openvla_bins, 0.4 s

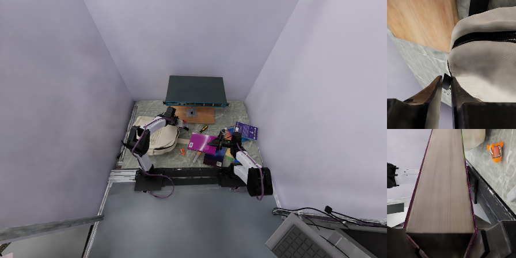R 114 110 882, -95 -17 27, 13 56 82, 28. L -197 -76 1056, 10 -3 99, -20 98 5, 11. Camera 975, 3 -51 -86

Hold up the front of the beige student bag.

128 128 128 128 128 128 0 133 126 107 130 132 133 0
